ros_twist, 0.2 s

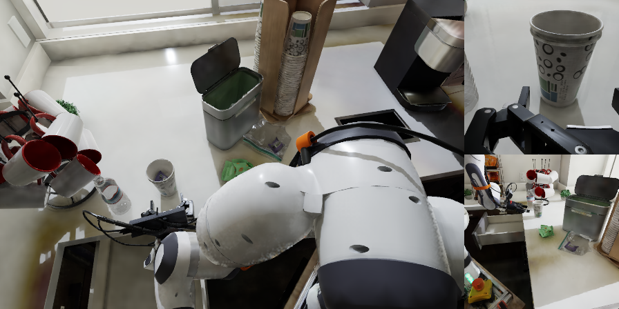R 562 69 73, 76 -58 -31, -61 -79 -1, 88. Camera 183 229 789, 36 -47 -81, -81 -59 -1

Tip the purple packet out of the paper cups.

twist: {linear: {x: 0.077, y: -0.038, z: 0.002}, angular: {x: 0.00, y: 0.00, z: 0.00}}
gripper: {position: 0.089}
